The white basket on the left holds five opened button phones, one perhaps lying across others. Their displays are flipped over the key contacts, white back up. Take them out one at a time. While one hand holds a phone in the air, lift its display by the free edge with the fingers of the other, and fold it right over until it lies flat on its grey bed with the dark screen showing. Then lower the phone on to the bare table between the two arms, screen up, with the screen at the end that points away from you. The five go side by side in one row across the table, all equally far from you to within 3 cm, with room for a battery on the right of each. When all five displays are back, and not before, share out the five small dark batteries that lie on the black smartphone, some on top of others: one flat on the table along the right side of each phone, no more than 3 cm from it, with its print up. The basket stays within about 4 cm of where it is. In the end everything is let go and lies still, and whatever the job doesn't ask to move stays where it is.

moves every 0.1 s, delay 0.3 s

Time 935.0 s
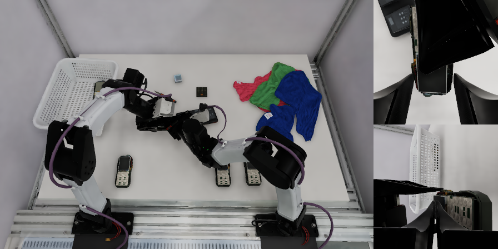C560 R474712381450522583536593497000 L467717379561579504492511401055

R535481495499501496500
R546484494500501497500
R548496494498501496500
R549504495497501495500
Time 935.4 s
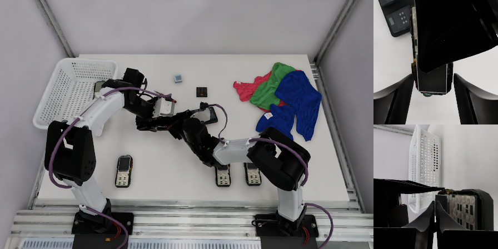C560 R476706380450522584537593498000 L467717379561579505492512401055

R545506492497499495500
R543505490497498495500
R537503492497498495500
R530503493497498496500
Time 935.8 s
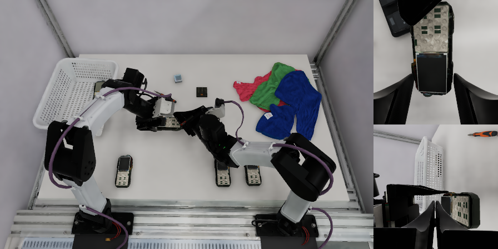C560 R490702380452522585538593498000 L467717379561579505492512401055

R524507492497498495500
R521512491496498495500
R519513492496499495500
R517512493496499495500
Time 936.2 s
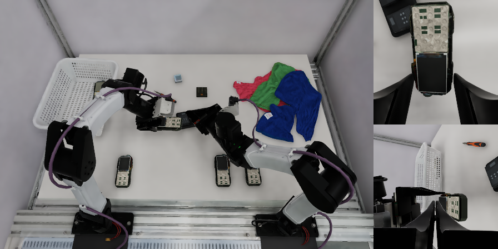C560 R499698380452521585538592499000 L467716379561579505492512401055

R516511494497499496500
R516511494497499496500
R514512495497499496500
R513511495496500496500
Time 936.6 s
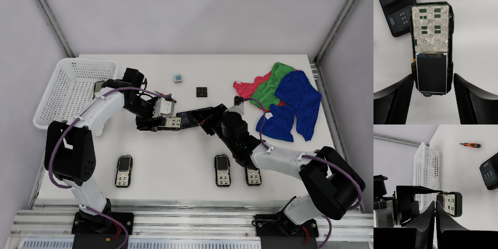C560 R503697379452522585540592498000 L467716379561579505492512401055

R512511495497500497500
R511511495497500497500
R510511496497500497500
R508512496497500497500
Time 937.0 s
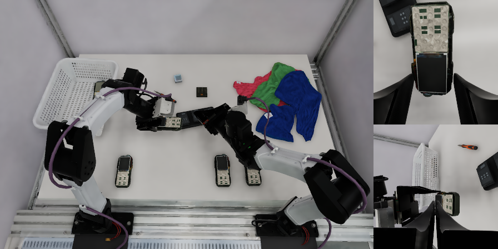C560 R505697379452523585541591498000 L467716379561579505492512401055

R507513496497500498500
R507512496497500498500
R507512496497500498500
R506509497498500498500
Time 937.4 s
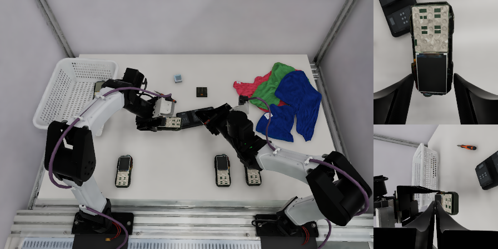C560 R506697378452523585541591498000 L467716379561579505492512401055

R503505498
R501502499
hold
hold
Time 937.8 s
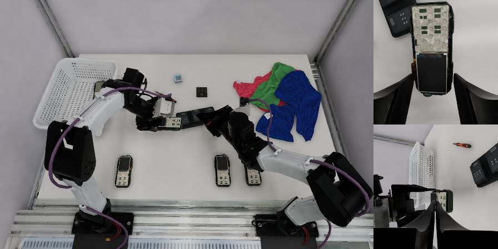C560 R507699378452526584542590496000 L468716379561579505492512401055

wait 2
R505499500 L498507497502501501490
R509498499 L496513495504501502490
R509498499 L491530488509501504490
R506498499 L487541486514501506490
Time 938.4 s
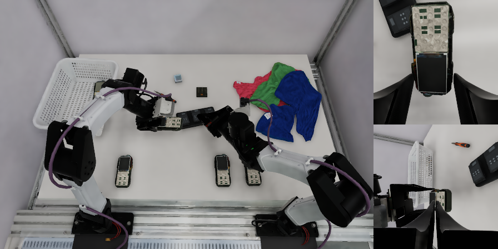C560 R507700377452526584543590496000 L468717379561579505492512401055

L488540493512501507490
L493532506508501507490
L499522518505502506490
L500524516502502505490
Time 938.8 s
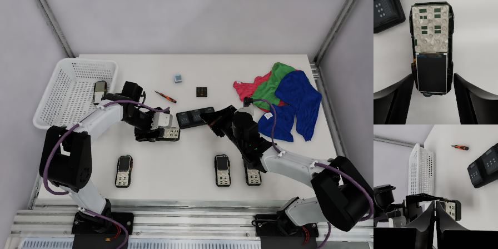C560 R510699377452526584543590497000 L464729369559580505493512401055

L499525510498502506490
L499521508498502506490
L498515508499502505490
L499511509501502505490
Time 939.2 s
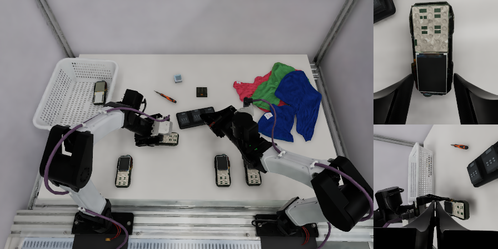C560 R510699377452526584543590496000 L464734372558581506493513401055

L499506510502502504490
L499503511503502504490
L499502510503502504520
L499502510502502504520
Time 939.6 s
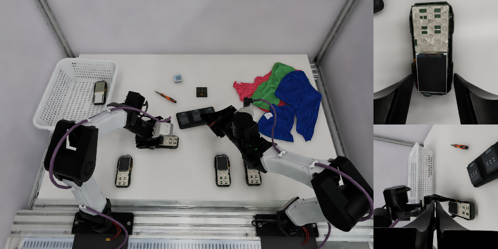C560 R510699377452526584543590496000 L464738371557582503492509401055

R495502500500496494500 L499501510502502504518
R490504500500493487500 L499501509502502504500
R482506500501486477500 L498486506501502505500
R474504502502481469500 L498470505501502505500
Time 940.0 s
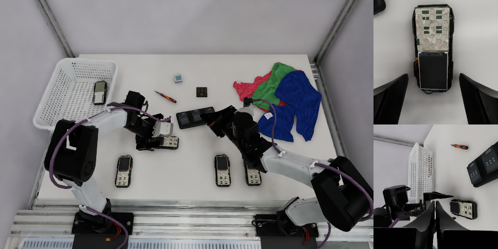C560 R510699377452526584543590496000 L464737372557582504492511401074

R468506501503475465540 L492456510500498505500
R468514497503472461540 L485449513500493506500
R467522491502469460540 L468448521497481508500
R468524489502467460537 L453451528492470510500
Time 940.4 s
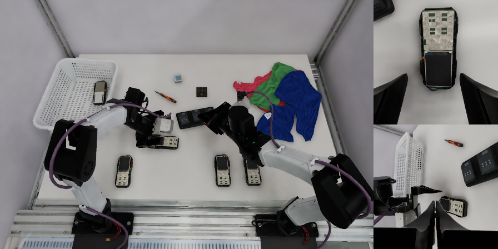C560 R506699379449536578562578505006 L464731374557582505492511401074

R468524489503464461533 L438453536489459510500
R470523489503462462520 L433455539488454510500
R469523488503460464500 L432464538485451509500
R469524487503458465500 L431472538483449508500
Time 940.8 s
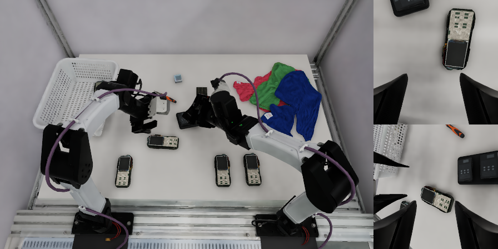C560 R496703379444553564581551528073 L456712384554582518513513402074

R470525486503457468500 L428484541483445506500
R471526485503455469500 L424493543484441504500
R472527485502454472500 L422504543486439502500
R472527484502452473500 L423510544488438501500
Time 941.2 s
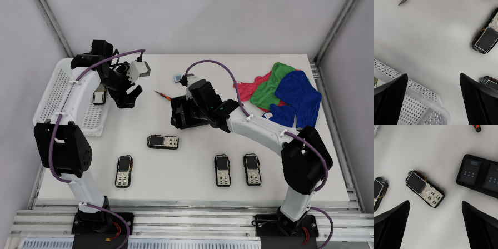C560 R486708379443568546577523559074 L437696400540585535556508417074

R472527483501451476500 L425516544491438500500
R473528482500451478500 L427519545494439500500
R478527481499457482500 L441526533494450500500
R484528480497463485500 L453531522494460501500
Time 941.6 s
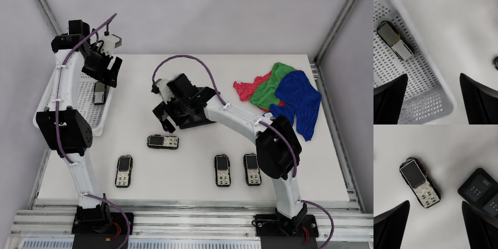C560 R477715379447580526549504587074 L416695415519587545592501460074

R494527480496475489500 L470541512492474501500
R498524482496484493500 L480541514494484503500
R500517484496491496500 L484548525498490504500
R498512487497494498500 L484556533500494505500
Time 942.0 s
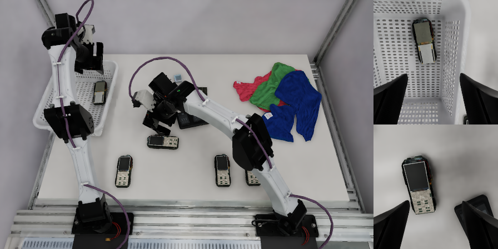C560 R470723378452587509516498599074 L401701424503588547600497500074

R496509488497496499500 L484554532501495505500
R496507488497497499500 L485548527501496506500
R495506489497498500500 L487534518500497506500
R495505489497498500500 L488526512500497506500
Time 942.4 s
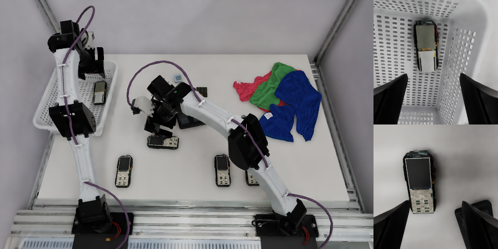C560 R472726377455589506510498599074 L400715430502590544600495505074

R494505489497498500500 L488521508499497506500
R494503491498498500500 L489520505498497506500
R495502492 L489520503497497505500
R497502496 L489520502497497505500
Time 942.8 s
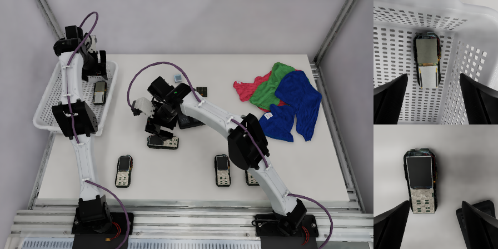C560 R472726376455589505509499600074 L400720434502589546600495506074

R500502499 L490520502497497505500
R502502501 L490518502497497505500
R502502502 L491515502498498505500
R502501502 L493510501499498504500
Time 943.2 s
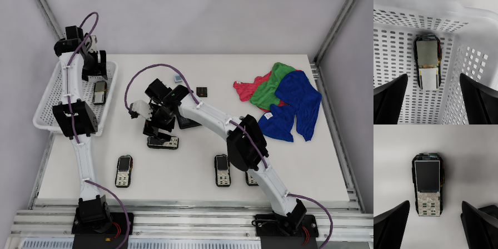C560 R470726373454589503507500600074 L399721434501589546600496506074

R502500502 L495502502
R501499502 L498496501
R500497502 L499489501
R499497502 L500485501503501500500
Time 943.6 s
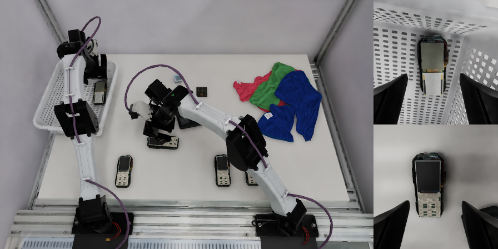C560 R470728373455589502507501600074 L397727434497591542600500508074

R499497502 L501481501503501500500
R500498501 L501482501503501500500
L501482501503501500500
L501490499
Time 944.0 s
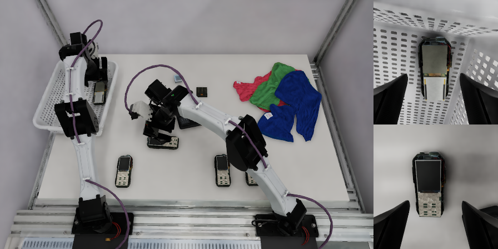C560 R470727373455589502507501600074 L397729434496591541600500509074

L502497496
L501500497
L501500498
hold
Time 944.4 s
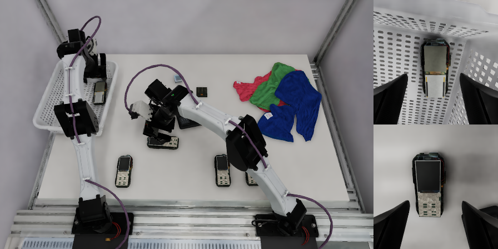C560 R470727373455589502507501600074 L397725435496590544600501509074

hold
hold
L500504502
L500507502
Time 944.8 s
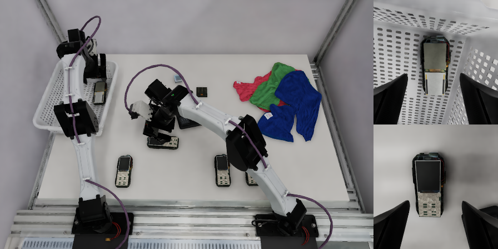C560 R470727373455589502507501600074 L397724434496590544600501509074

L500508502
L500508501
L500508500
L500508500
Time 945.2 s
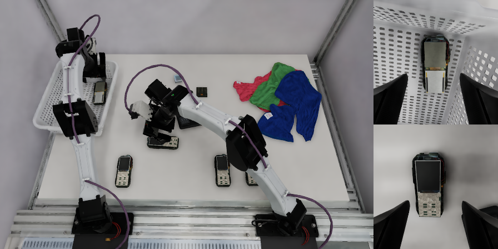C560 R470727373455589502507501600074 L397723434495589545600501509074

L500506499
L500503500
L500504500
L500503500
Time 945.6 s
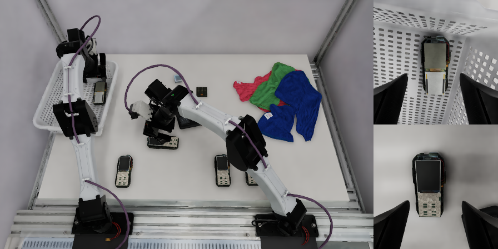C560 R470727373455589502507501600074 L397724434495589544600501509074

R499498501 L500503500
R499498501 L500503500
R499498501 L501506499
R500498501 L501508497
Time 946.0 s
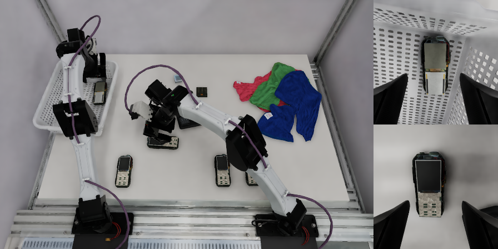C560 R470728373455589502507501600074 L397723435495589545600501508074

L501507497
R499498501 L501504498
R499498501 L501502498
R499498501 L501502498
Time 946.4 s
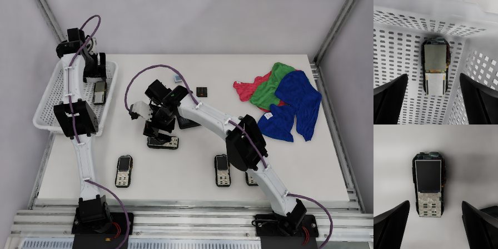C560 R470728373455589502507501600074 L397724435495589545600501508074

R500498501 L501502499
R499498501 L500497501
R499498500 L500493503
R499498500 L500493503
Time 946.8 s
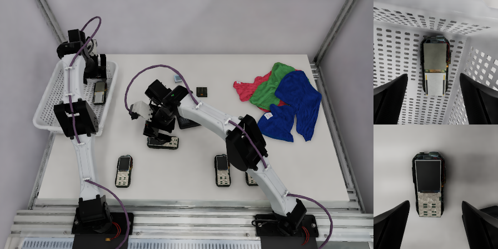C560 R470728373455590502507501600074 L397726434496591542600501508074

R499503497 L500498502
R500507495 L501504502
R500515491 L502511501
R502519487500499500500 L502507503503500500500
R499514490 L501496509507500501500
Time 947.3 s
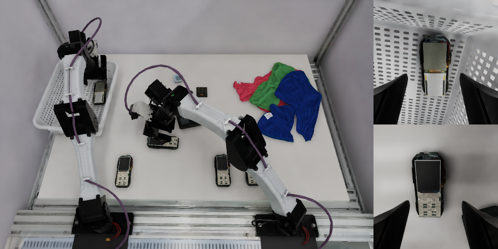C560 R470728373455589503507500600074 L397730433496591540600500508074

R495508494502499503500 L500491512508500501500
R493503498502499504500 L500491509508500501500
R495504498502499503500 L501491508507500501500
R497501497 L501488506506500501500
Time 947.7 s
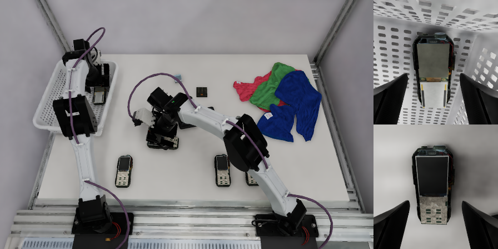C560 R472736370457591501507502600074 L397738432497593537600500508074

R498503496 L500487507506500501500
R498503496 L501490505505500501500
R499503495 L501491503504500501500
R500505495 L501492503503500500500
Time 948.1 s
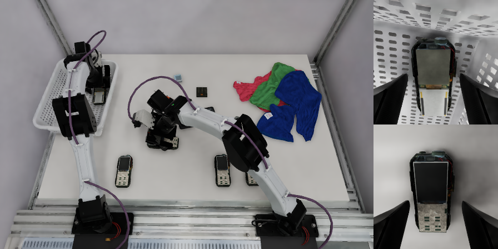C560 R471738371456590502507501600074 L397740433497592540600500508074

R500506495 L501494503
R500505495 L501494502
R500505495 L501494502
R500506495 L501494502
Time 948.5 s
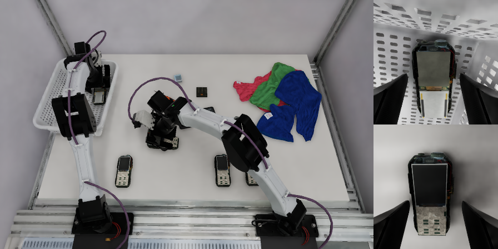C560 R471740371455589503507501600074 L397740433496591541600500508074

R501506494 L501494501
R501506494 L501494501
R501506493 L501494501
R502506493 L501495501
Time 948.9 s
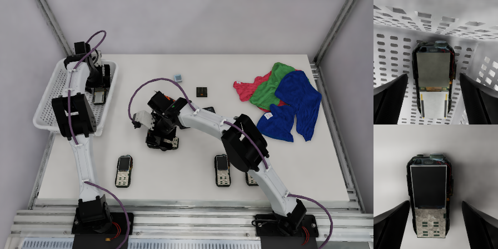C560 R471740372454589504507500600074 L397740433496591541600500508074

R502506493 L501495500
R502506493 L501494500
R502505493 L501494500
R502505493 L501494500
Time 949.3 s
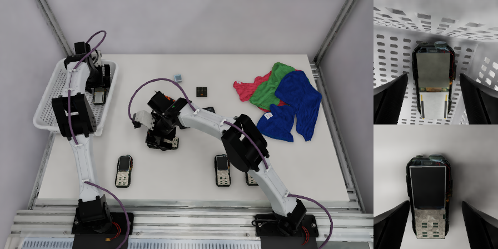C560 R470740372454589504507499600074 L397740433497591542600500508074

R502505493 L501495500
R502505493 L501495500
R502505494 L501496501
R502505494
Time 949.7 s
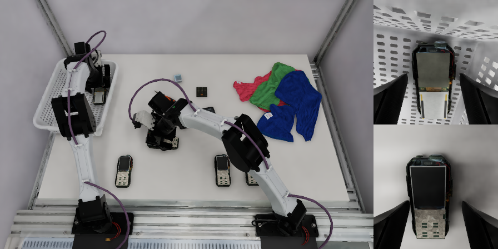C560 R470740372453588504507499600074 L397739433497591542600500508074

R502505494
R502505494
R502503493
R502500491
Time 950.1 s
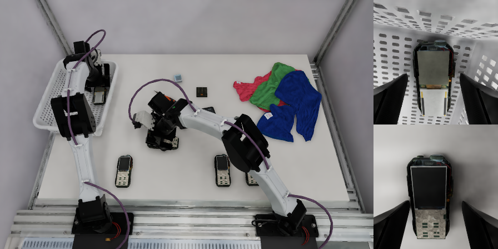C560 R470740371453588504507499600074 L397738433496590543600500508074

R502499490
R503497490
R503499493
R503500496
R503502499 L499501500500500500466
R504505499 L499502500500500500466
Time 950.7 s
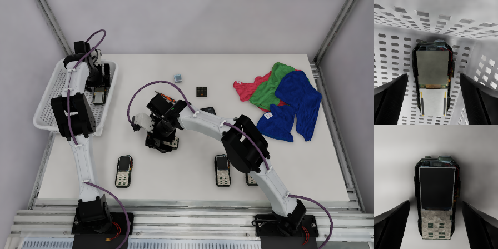C560 R470740369454589503505499600074 L397738433497590543600500508074

R504505499 L500503499500500500475
R503505499 L500503499500500500485
R503505500498502499466 L500503499500500500485
R503505499498501499466 L500503499500500500485
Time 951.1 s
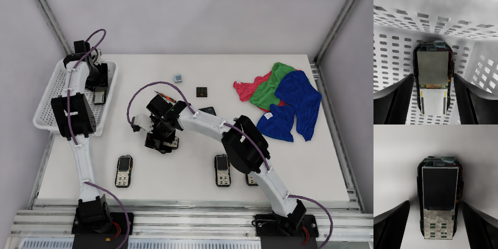C560 R470740369454589503506499600074 L397738434496590543600500508056

R504504501498501499475 L500503499
R504505501498501499486 L500503499
R504504501498501499485 L500503500
R504504501498501499485 L500503500
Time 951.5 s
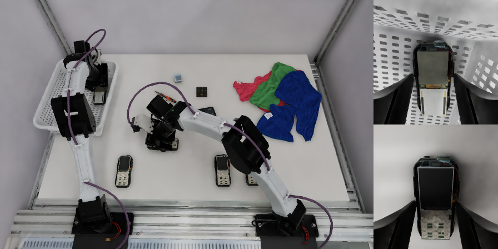C560 R470740368454589503506499600055 L397738434496590543600500508056

R504504501 L499492499
R503504500 L499481499
R503504501 L499460496
R503504501 L500440494
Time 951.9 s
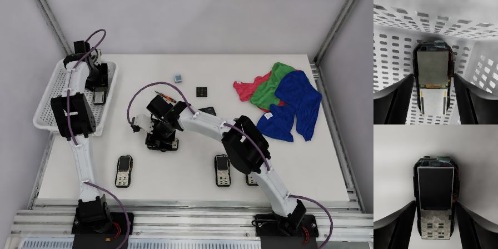C560 R470740368454589503506499600055 L397738434496590543600500508056

R503498501 L501428485501500500490
R501492500499501500490 L504431470499500500490
R501476501500504500490 L507448457494500499490
R501459502501506500490 L507442455495500499490
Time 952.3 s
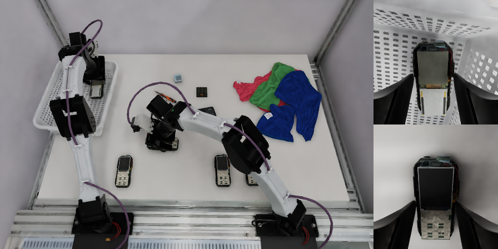C560 R470740368454589503506499600055 L397718436495586551600501508056

R509456495500522498490 L509444464498496498490
R515454491501537496490 L512453471499493497490
R521456488504552497490 L531467459492479492490
R522455483506560499490 L548476446485467488490
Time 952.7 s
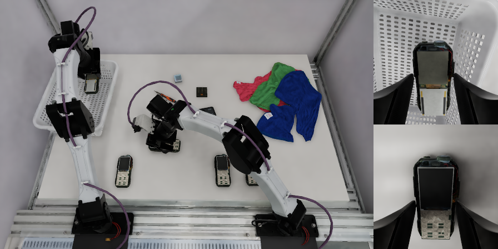C560 R473738365459591500511505599056 L399706427496588547600500508056

R521459483511565503490 L563478434483455489490
R519464487515568507490 L568479427482448491490
R519471491519570512490 L566485424485443496490
R517475494523570516490 L560486429490439501490
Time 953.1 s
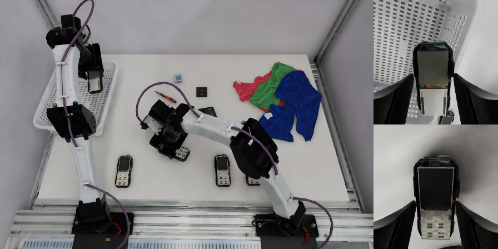C560 R483734356475596512556504583056 L411699416496593538595493529056

R511477500526565520490 L552507434493440507490
R506477504528559523490 L548522439496441511490
R496479514525543520490 L538541449500448513490
R490482520521529516490 L531551460505453515490
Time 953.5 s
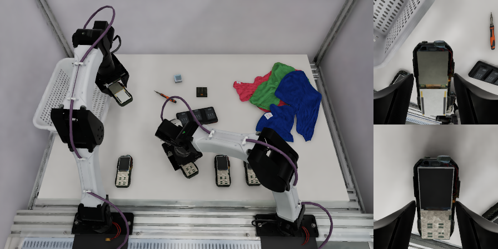C560 R495734345492595532593495537056 L436695394486597519572497570056

R484488525516517510490 L517546478508463513490
R485496524513510506490 L508537492510471511490
R488500518509505502490 L498520504510481508490
R489502515507503501490 L492508507508488507490
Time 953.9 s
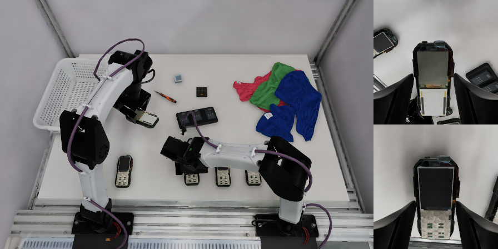C560 R497735343498590544600500505056 L452711376470595504539508592056

R489498514507501501490 L489499506506493506490
R489493513507501502490 L489495503504496506490
R489493511506500502490 L489495499501498506490
R490496509504500501490 L489495498500499506490
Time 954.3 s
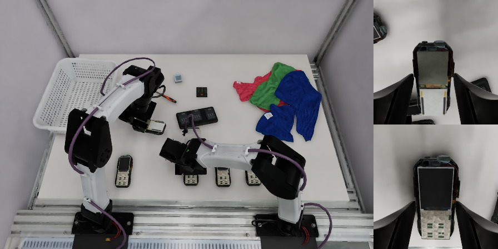C560 R498739343502590543600497501056 L455718377467594506524502597056

R490496509504500501490 L489495497499499506490
R491497508504500501490 L489495496499500506490
R491497508504499501490 L492495496499500504490
R491496508504499501490 L495496497
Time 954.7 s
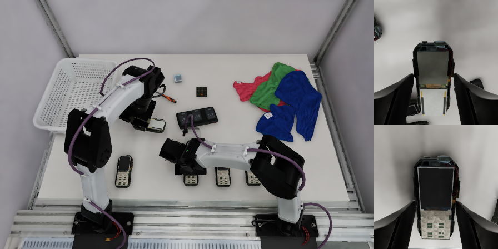C560 R498739343503590543600497501056 L454717378466594508523500597056

R491496508504499501519 L498496499
R491496508504499501519 L500497500
R492492508504499501517 L501498501
R492489507504499502500 L501498502
